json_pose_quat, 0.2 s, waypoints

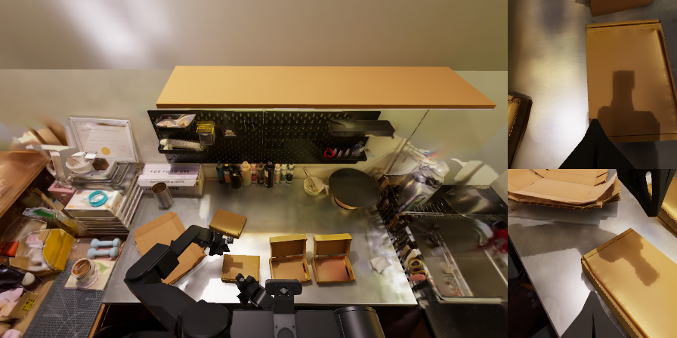R 248 156 104, 52 67 -53, 78 -62 -1, 0. L 398 206 106, -3 -58 -81, -100 8 -2, 0. Camera -92 77 1235, 68 0 -73, 0 -100 0
{"right": {"position": [0.248, 0.156, 0.104], "rotation": [0.214, -0.787, -0.379, -0.437], "gripper": 0.000}, "left": {"position": [0.398, 0.206, 0.106], "rotation": [0.216, 0.643, -0.702, 0.215], "gripper": 0.000}}

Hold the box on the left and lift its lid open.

{"right": {"position": [0.243, 0.196, 0.076], "rotation": [0.219, -0.786, -0.395, -0.422]}, "left": {"position": [0.422, 0.221, 0.085], "rotation": [0.208, 0.654, -0.701, 0.195]}}
